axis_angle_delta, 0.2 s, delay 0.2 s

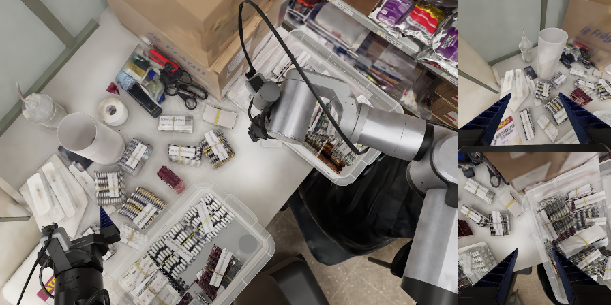R 440 -259 153, 18 1 -98, 8 -100 0, 73. L 441 231 208, 81 -10 -57, -13 -99 -1, 103. Camera 303 -71 1105, 13 -7 -99, -46 -89 0

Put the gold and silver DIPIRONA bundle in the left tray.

right position: 0.5 11.4 -2.6; rotation: -0.15 0.96 0.24 1.9; gripper: 8.2
